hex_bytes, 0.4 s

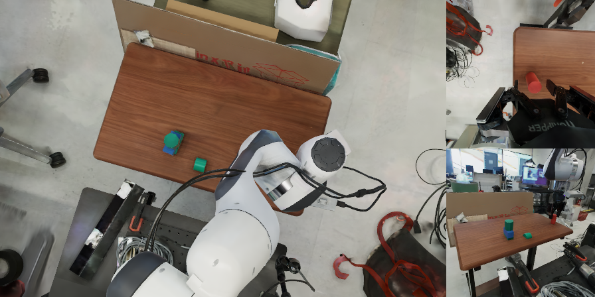R 209 1222 94, 0 100 0, -98 0 21, 70. Camera 1267, 1 99 11, 100 -1 0

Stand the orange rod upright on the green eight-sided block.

801802804800800800403
